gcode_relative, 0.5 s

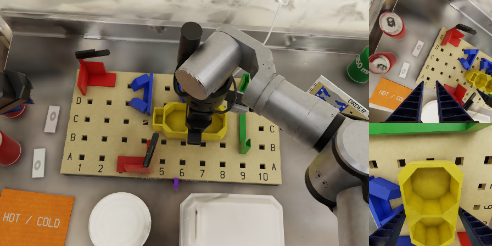R 443 -19 66, 0 0 -100, -100 0 0, 92. L 392 305 239, 34 -7 -94, 46 -86 23, 24. Camera 149 13 857, 34 -2 -94, 5 -100 3

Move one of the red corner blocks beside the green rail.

T1 G91 G1 X-20.3 Y20.0 Z65.0 A0.1 B0.0 C0.0 S37.1
T2 G91 G1 X0.0 Y0.0 Z0.0 A0.0 B0.0 C0.0 S23.9
